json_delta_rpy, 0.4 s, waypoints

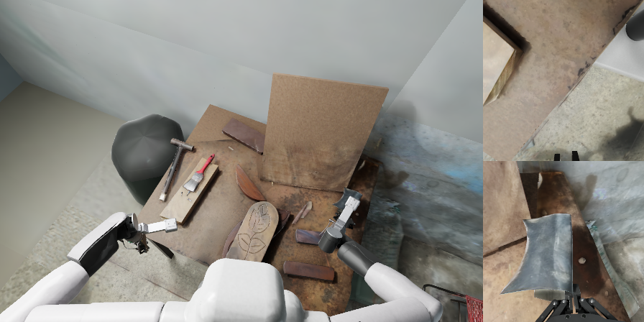R 445 -433 74, 58 -51 -63, -58 -81 13, 2. L 258 398 96, 0 0 -100, -94 -34 0, 15. Camera 18 25 1260, 49 1 -87, 7 -100 2

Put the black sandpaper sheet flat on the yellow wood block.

{"right": {"position": {"x": -3.8, "y": 150.1, "z": 36.0}, "rotation": {"roll": -3.4, "pitch": 2.2, "yaw": 22.4}, "grip": 0.00}, "left": {"position": {"x": -0.2, "y": 0.0, "z": -0.2}, "grip": 0.22}}
